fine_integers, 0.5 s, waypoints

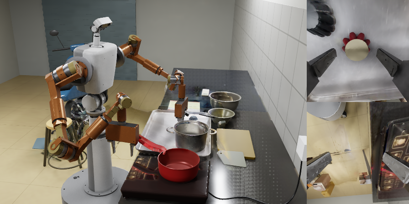R 343 -464 96, 0 -2 -100, 100 2 0, 84. L 488 90 44, 1 -1 -100, 0 -100 1, 68. Camera 940 -1679 848, -32 88 -34, 94 34 0
34335,-46428,9588,21908,22358,-172,8394,48784,9033,4410,31360,-72,86,6758

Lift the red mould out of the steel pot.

34338,-46429,9590,21904,22372,-193,8394,48682,8915,6555,31359,19,63,8394
